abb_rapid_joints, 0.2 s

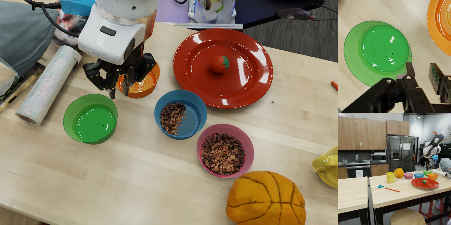R joints -9 -2 -17 -127 -13 137 -43, 504 -275 96, 10 -23 -97, -41 88 -25, 26. Camera 779 -169 540, -45 0 -89, 0 100 0
MoveAbsJ [-9.1,-1.7,-16.9,-127.4,-12.8,136.9,-42.7], vmax, fine, tool0;
g_MoveTo 25.8;

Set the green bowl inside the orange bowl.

MoveAbsJ [-9.0,-0.9,-16.8,-126.3,-12.6,136.5,-43.2], vmax, fine, tool0;
